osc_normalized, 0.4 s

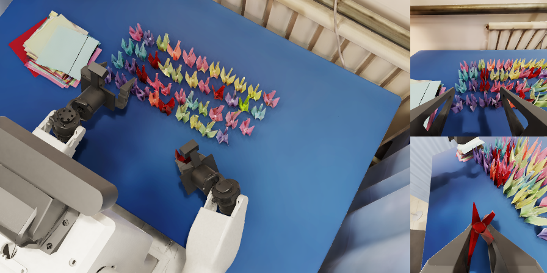R 342 -17 71, 17 77 -61, 92 -34 -17, 22. L 444 248 132, 93 1 -37, 0 -100 -1, 89. Camera 161 -203 1233, 22 14 -96, 52 -85 0

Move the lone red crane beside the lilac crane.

[0.086, -0.283, -0.007, 0.003, 0.007, -0.135, 0.53, 0.000, 0.000, 0.000, 0.000, 0.000, 0.000, -0.98]
